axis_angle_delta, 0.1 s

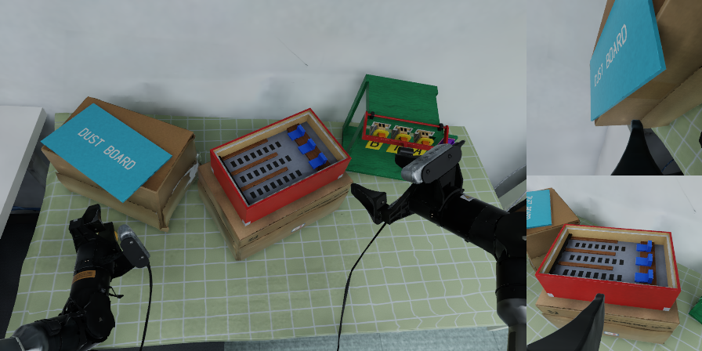R 315 -240 345, 70 51 -50, 59 -81 0, 100. L 283 259 183, 93 21 -31, -26 -24 -93, 46. Camera 5 2 849, 51 -7 -86, 1 -100 9

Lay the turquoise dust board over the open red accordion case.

right position: 0.0 0.0 0.0; rotation: -0.92 -0.37 -0.14 0.1; gripper: 10.0
left position: 0.5 0.3 0.8; rotation: 0.72 -0.67 0.16 3.1; gripper: 4.6
